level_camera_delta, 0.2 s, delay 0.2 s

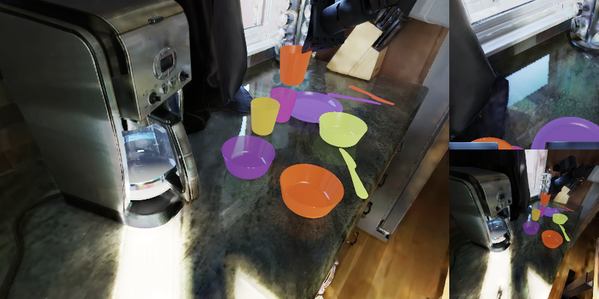R 210 203 689, -29 46 84, 96 10 28, 5. Camera 411, 1 60 80, 100 -2 0

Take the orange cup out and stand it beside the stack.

R506484457515458505495
